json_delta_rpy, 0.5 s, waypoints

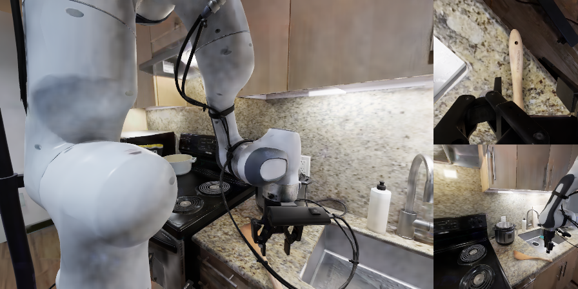R 372 -95 111, -3 2 -100, -73 69 3, 62. Camera -52 -274 496, 72 67 -17, 67 -74 -3

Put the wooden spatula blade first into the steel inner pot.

{"arm": {"position": {"x": 7.1, "y": -1.7, "z": -32.4}, "rotation": {"roll": -0.8, "pitch": -1.7, "yaw": 4.3}}}
